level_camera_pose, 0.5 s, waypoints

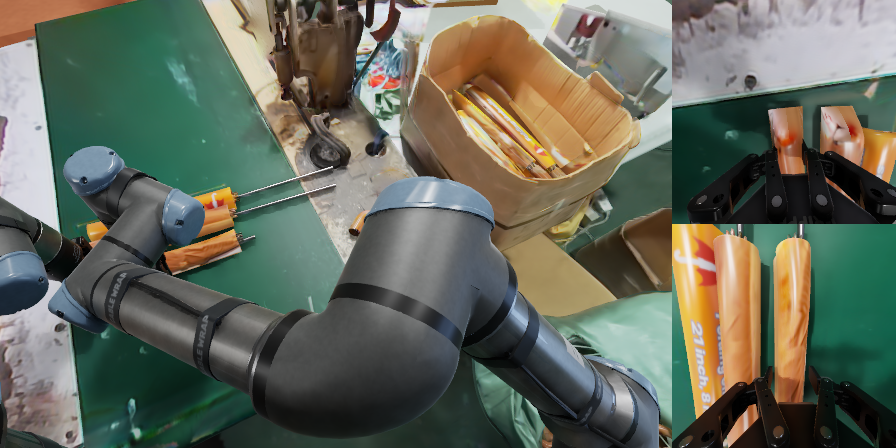R -369 721 323, -7 100 -3, 40 1 -92, 60. L -486 725 277, 8 100 2, -32 0 95, 36. Camera 1080, 0 86 50, 100 0 0
R408680331493600497540501408060 L378681319508600502468500595036

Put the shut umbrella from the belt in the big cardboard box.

R408682330493600496540500408018 L378681319508600503468500595000
